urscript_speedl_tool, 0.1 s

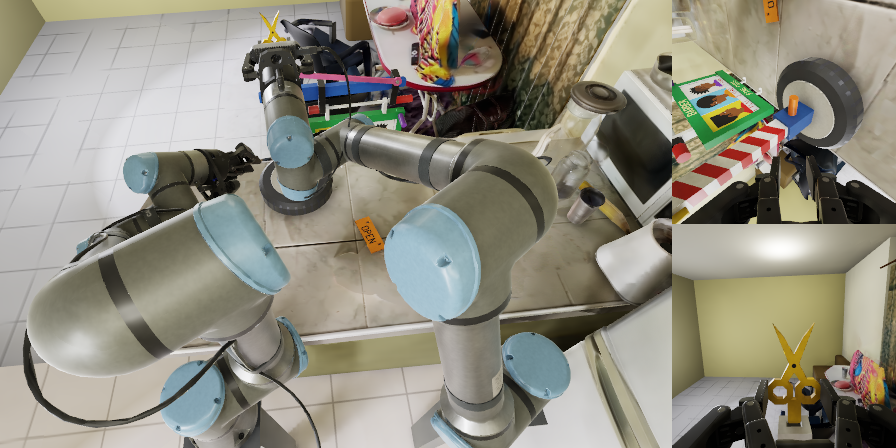R -140 465 768, -17 0 99, 99 1 17, 55. L -230 726 678, 48 63 61, -69 70 -18, 29. Camera 945, -2 83 56, 100 3 0

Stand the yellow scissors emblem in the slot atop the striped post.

speedl(in_tool([-0.013, -0.001, 0.002, 0.00, -0.03, 0.03]), a=5) # right
rq_move(210) # right
speedl(in_tool([0.000, 0.000, 0.000, 0.00, 0.00, 0.00]), a=5) # left
rq_move(170) # left
